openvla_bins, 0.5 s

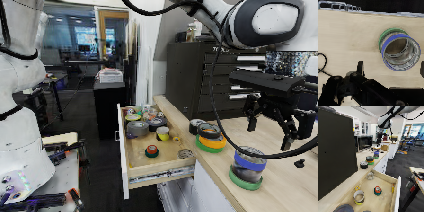R 277 87 400, 0 93 36, -33 -34 88, 83. Camera 388, 2 -93 -36

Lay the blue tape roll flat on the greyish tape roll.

128 128 128 128 129 126 255
